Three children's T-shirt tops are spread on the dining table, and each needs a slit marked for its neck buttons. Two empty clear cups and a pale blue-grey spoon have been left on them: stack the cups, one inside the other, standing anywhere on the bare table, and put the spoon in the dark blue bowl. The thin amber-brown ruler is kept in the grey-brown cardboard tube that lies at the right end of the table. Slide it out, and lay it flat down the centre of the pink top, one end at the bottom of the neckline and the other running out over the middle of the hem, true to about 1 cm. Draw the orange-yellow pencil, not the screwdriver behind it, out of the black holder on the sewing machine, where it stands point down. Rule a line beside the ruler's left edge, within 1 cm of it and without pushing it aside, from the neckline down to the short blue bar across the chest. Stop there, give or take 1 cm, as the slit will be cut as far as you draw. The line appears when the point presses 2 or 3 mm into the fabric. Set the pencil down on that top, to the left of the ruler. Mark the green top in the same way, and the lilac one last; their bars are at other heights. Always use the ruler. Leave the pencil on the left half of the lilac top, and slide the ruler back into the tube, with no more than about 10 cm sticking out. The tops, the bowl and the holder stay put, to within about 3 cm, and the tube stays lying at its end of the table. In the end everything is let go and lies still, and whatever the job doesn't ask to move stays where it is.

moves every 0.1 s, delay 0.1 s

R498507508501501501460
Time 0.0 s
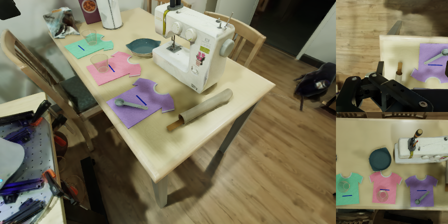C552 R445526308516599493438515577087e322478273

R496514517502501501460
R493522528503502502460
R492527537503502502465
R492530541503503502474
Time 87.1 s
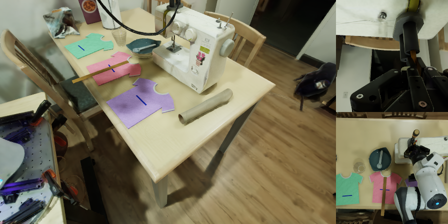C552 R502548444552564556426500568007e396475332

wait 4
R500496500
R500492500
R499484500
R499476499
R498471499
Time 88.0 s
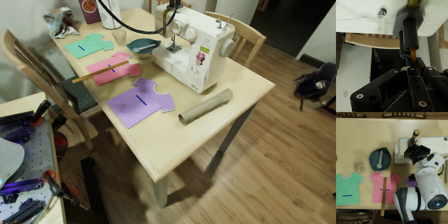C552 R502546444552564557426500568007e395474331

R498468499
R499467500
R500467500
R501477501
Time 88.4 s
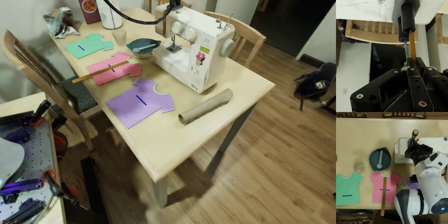C552 R501537444552563558426500567007e392471328

R503488501
R504496502
R505501503
R505501503
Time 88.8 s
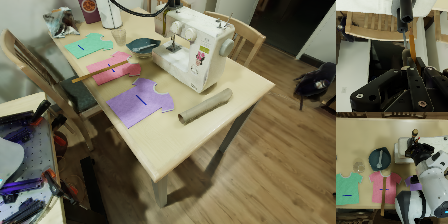C552 R500532443551563558425500566007e391470326

R505501503
R505500503
R505500504
R504501504
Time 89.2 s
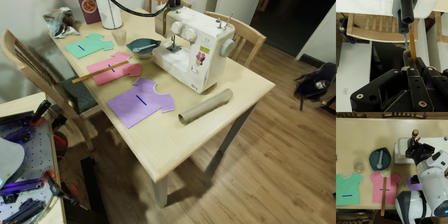C552 R501532443551564557426500567007e391470326

R503501504
R502501502
hold
hold
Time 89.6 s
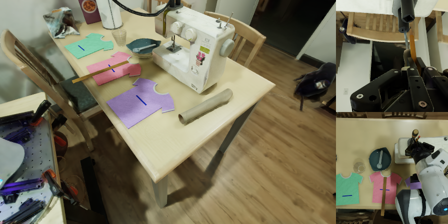C552 R502532444552564556426500568007e392471327

hold
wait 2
R490500495499500501493
R480500491498499502493
R466500485496499503493
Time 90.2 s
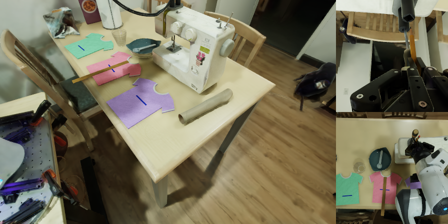C552 R501532444552565556426500568007e391471327

R455500479495499505493
R448499473495499505493
R444503471495498506493
R442508471495498506493
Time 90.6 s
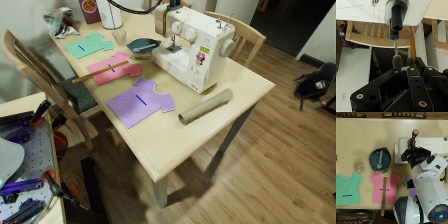C552 R492532442549568554426501567007e387468323

R448510474495499506493
R452519480495499506493
R454526485495499506493
R462525489496499505493
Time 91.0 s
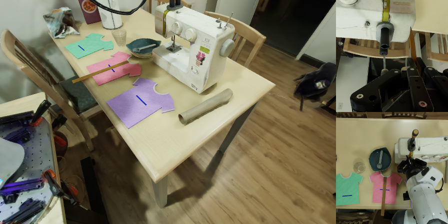C552 R481534438546573551425501566007e382465317

R467531496496498504493
R470536501496498504493
R472538504496499504493
R474543508496499504493
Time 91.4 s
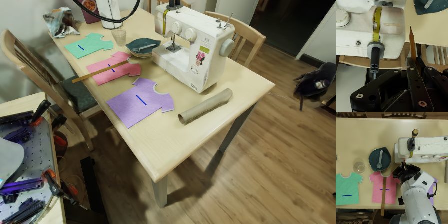C552 R472544437542578547424501565007e381465317

R476545512496499504493
R478546514497499504493
R479546515497499504493
R480545517497499503493
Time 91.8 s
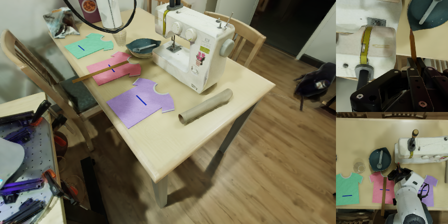C552 R465557440538582543424501565007e382466321

R481544518498499503493
R482543520498498503493
R483543521498498503493
R483543521498499503493
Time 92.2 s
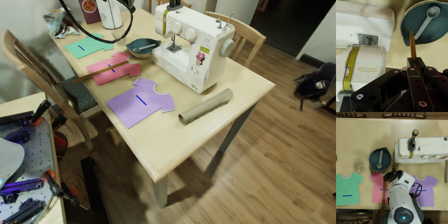C552 R460571443534585539424501564007e384469328

R483543522499499503493
R483543522499499503493
R483543522498499503493
R483544522498499503493
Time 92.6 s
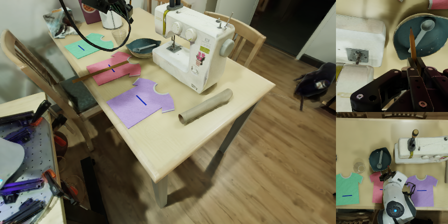C552 R455584448531588536423501564007e386474336

R483544523498499503493
R483544522498499503493
R485545522498499503493
R487545521498499503493
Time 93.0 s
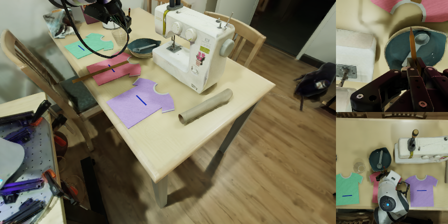C552 R450597452528590532423502564007e388479344

R489543520499499503493
R492532516500499503493
R494528515500499503493
R495523513
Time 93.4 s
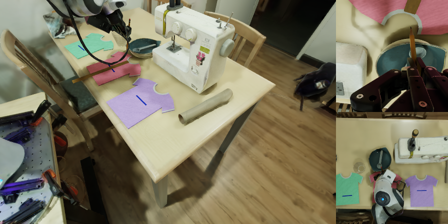C552 R447609456526592529422503563007e390486351

R496521512501500503493
R496519511501500503493
R496516510501500503493
R495514509501501503493
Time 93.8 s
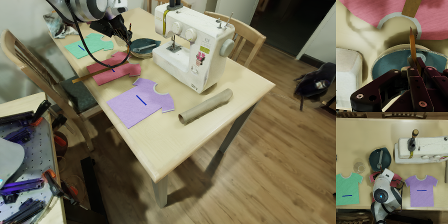C552 R447615458526593528422503562007e391490355

R495512508501501504493
R495511507501501504493
R495511506501501504493
R495510505501501503493
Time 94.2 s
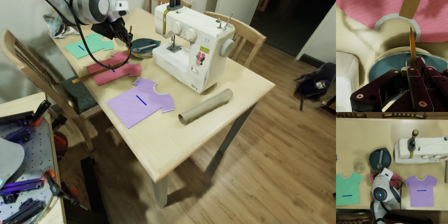C552 R447618459525593527422503562007e392493356

R495508504501501503493
R495505504501501503493
R495503504501500503493
R495501504501500503493
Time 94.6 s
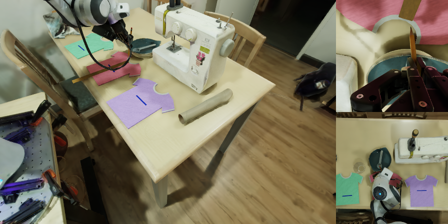C552 R447621459525593527422503562007e392494357

R495501503501500503493
R495501502501501503493
R496501501
R498501500
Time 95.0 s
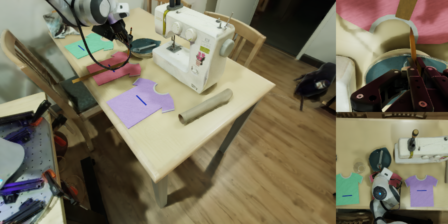C552 R446621460524593527422502563007e392494358

hold
hold
hold
hold
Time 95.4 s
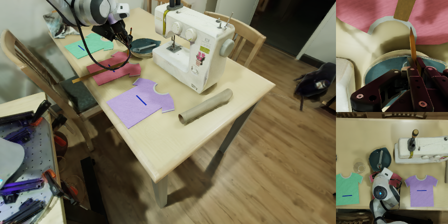C552 R446621460522593528422500563007e393494357

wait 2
R499501500
R499503499
R498505498
R497508498
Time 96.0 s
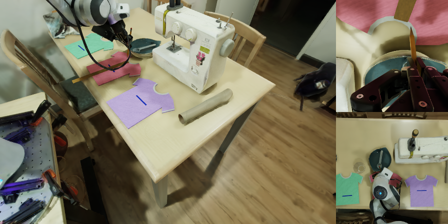C552 R445621460522594527422500563007e393495357

R497506498
R496506498
R495506498
R496504498
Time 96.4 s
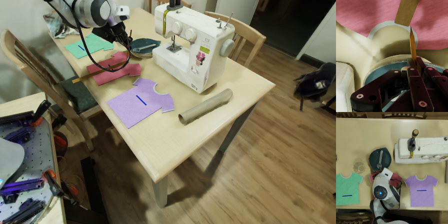C552 R445623459522594526422501563007e393495358

R494503497
R492502495
R491502495
R492502495
R493501495
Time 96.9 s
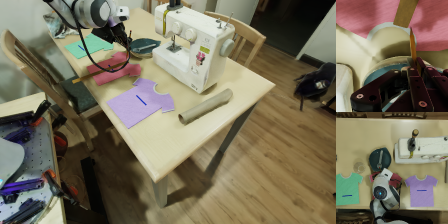C552 R444624459522594527422500562007e393496358

R494501494
R495501494
R495501494
R496501494
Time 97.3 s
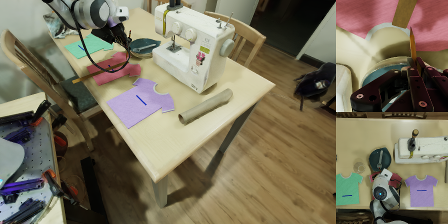C552 R444624459522594527421500562007e393495358

R496500494
R497500495
R498500496
R500500497
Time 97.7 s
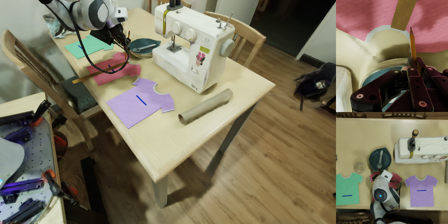C552 R442624459522593528422500562007e392495358

R501500498
R503499500
R503499500
R503500500
R503500500
R503500500
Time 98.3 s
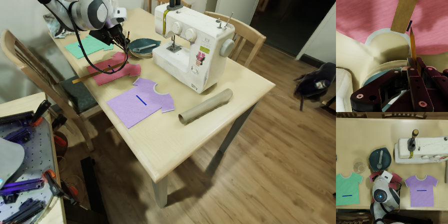C552 R442624458522594528422500563007e391494358

R502500500
R502500501
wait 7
R500500500
R498500499
R494500497
R490500494
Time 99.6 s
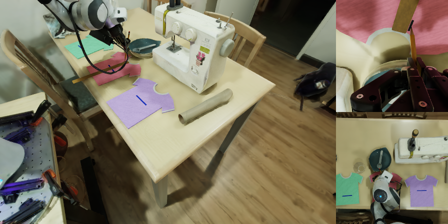C552 R442624458523593527422500563007e391494358

R485500490
R479500486
R474500483
R471499481
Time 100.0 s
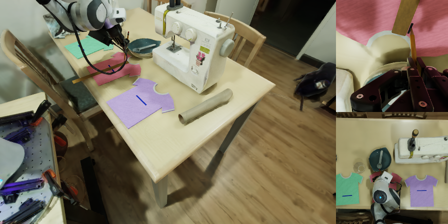C552 R441624456523593527422501563007e390494358

R468500479
R469500479
R471499480
R473500481
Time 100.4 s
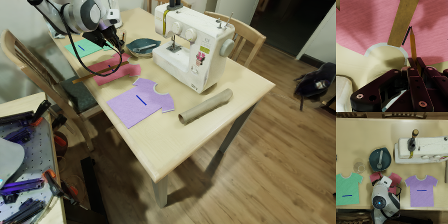C552 R435624453523593527422501563007e387491357

R476499483
R481499487
R483500488
R484500489
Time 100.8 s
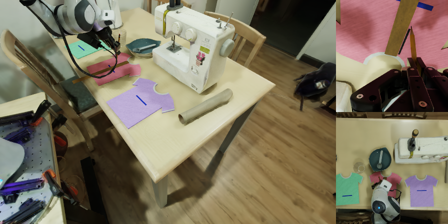C552 R431624449523594527422501563007e384489355

R484499490
R483499490
R483499490
R484500491
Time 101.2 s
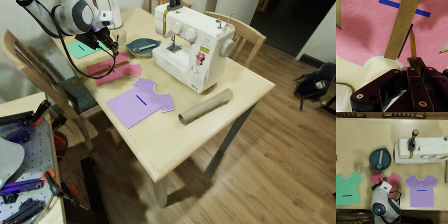C552 R429624448523594527422501563007e383488355

R486500492
R489500494
R490500495
R491500495
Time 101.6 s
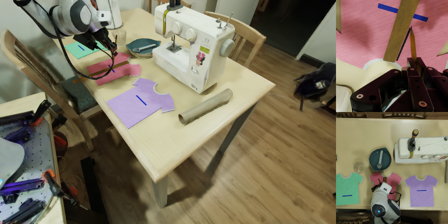C552 R428624447523594527422501563007e382487355

R492500496
R494499497
R498499499
hold
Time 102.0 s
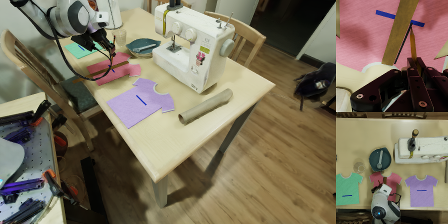C552 R426624446523593527422501563007e381486354

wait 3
R501495501
R502490502
R503481503499500501493
R504473504
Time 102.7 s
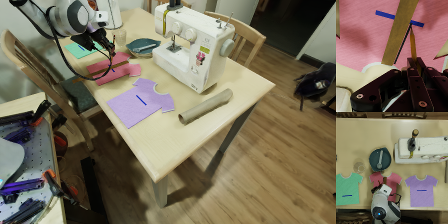C552 R425624446523593528422500563007e381486353

R499477503494502507493
R493484503490504511493
R489493505486505515493
R488500508485505517493
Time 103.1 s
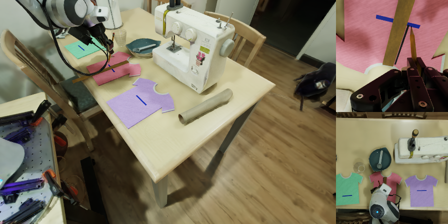C552 R424620444518596520425500566007e383483350

R486505510484505519493
R486509512485505520493
R486513514485505520493
R486515516485505521493
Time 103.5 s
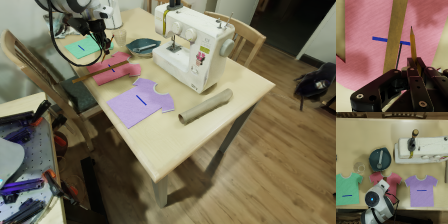C552 R418620442502600502431500572007e387485351

R485516517485505521493
R485515518485505522493
R485515518486506522493
R485514519486506522493
